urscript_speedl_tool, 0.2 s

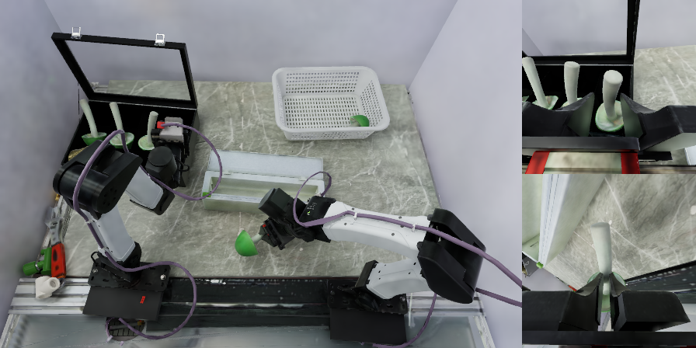R 32 861 315, -24 92 32, 53 40 -75, 9. L -235 819 605, -7 3 100, 99 12 7, 43. Camera 939, 2 87 50, 100 -2 0

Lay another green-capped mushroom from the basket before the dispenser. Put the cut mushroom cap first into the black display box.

speedl(in_tool([0.001, 0.021, 0.055, 0.00, 0.00, 0.00]), a=5) # right
rq_move(244) # right
speedl(in_tool([0.059, -0.003, -0.084, 0.01, -0.02, 0.01]), a=5) # left
rq_move(129) # left
